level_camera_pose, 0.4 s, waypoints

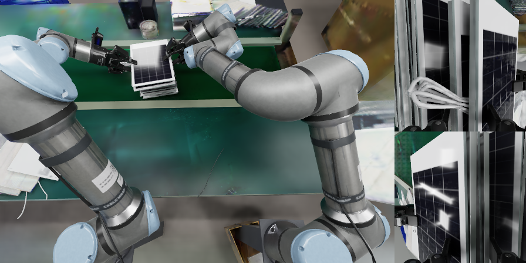R -137 606 647, -80 58 -15, 57 82 10, 46. L -295 605 616, 81 57 15, 56 -82 11, 45. Camera 753, -1 90 43, 100 1 0
R466651412420558485557582510046 L426651404581557515556418511045

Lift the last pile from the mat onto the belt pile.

R463659424420558485557582510006 L424659417581557515556418510005
